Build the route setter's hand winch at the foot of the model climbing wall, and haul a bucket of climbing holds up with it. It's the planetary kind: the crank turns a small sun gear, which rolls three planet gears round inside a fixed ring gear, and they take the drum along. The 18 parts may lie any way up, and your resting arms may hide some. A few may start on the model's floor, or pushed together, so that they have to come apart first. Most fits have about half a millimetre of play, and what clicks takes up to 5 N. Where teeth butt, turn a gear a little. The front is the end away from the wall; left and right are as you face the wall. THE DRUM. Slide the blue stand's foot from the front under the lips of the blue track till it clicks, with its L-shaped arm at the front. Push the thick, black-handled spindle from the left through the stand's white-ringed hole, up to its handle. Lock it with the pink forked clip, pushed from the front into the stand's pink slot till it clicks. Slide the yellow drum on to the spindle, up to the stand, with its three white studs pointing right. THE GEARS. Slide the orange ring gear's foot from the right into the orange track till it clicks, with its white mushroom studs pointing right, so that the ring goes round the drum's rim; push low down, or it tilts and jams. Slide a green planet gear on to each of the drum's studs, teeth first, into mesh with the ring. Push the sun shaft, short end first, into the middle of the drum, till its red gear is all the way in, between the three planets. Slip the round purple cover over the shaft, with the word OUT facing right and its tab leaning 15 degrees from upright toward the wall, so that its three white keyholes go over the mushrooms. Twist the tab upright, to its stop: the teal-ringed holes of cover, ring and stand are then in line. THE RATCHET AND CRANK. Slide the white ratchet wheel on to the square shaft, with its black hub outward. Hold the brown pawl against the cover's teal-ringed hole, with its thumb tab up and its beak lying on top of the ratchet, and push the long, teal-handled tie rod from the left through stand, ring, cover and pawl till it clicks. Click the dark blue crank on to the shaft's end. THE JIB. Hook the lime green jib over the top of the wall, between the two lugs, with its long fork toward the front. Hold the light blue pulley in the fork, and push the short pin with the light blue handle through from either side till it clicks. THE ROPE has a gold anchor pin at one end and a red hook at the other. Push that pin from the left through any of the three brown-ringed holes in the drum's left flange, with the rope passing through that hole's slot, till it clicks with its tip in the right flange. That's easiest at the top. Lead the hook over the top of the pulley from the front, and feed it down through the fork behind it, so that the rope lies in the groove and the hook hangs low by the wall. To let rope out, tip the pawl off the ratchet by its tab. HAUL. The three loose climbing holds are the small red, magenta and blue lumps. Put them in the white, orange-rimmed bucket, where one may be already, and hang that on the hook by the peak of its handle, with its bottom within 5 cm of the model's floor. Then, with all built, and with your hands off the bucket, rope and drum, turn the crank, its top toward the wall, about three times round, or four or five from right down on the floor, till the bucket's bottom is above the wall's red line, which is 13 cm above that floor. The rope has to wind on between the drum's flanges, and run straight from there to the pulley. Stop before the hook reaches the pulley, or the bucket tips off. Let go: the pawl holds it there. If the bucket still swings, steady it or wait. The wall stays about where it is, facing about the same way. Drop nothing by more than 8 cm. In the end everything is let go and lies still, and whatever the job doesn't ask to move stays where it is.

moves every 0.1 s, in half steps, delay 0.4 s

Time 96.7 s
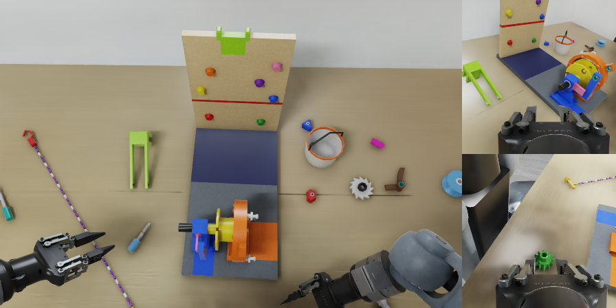C563 R532716266433571478468499595032e639641216 L446686297567556548567480429036e371587193

R496506498
R502502502500502500468
R502502502500502500468
R502502500498500500479
R502502500498500500485
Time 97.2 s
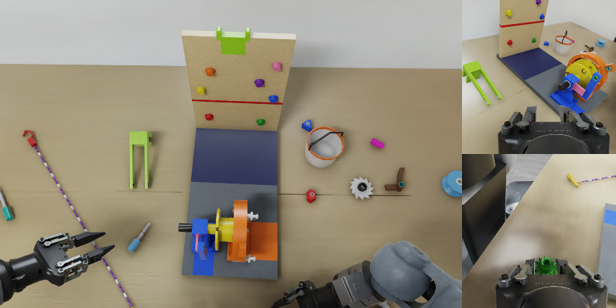C563 R526722264432570478468499595032e636647215 L446686297567556548567480429036e371587193

R500502502500500500485
R500502502500500500485
hold
hold
R502476500
